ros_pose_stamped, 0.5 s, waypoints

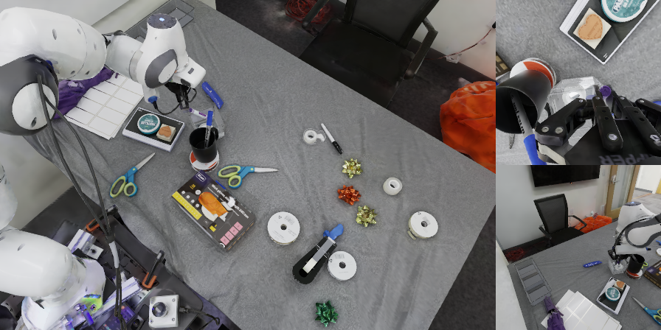R 581 156 134, -1 0 -100, 57 82 -1, 14. Camera 193 -443 1052, 35 29 -89, 64 -77 0
pose: {position: {x: 0.5809, y: 0.1563, z: 0.1340}, orientation: {x: -0.301, y: -0.953, z: 0.003, w: 0.005}}
gripper: {position: 0.0137}

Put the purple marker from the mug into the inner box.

pose: {position: {x: 0.5820, y: 0.1567, z: 0.1268}, orientation: {x: -0.301, y: -0.954, z: 0.000, w: 0.003}}
gripper: {position: 0.0007}
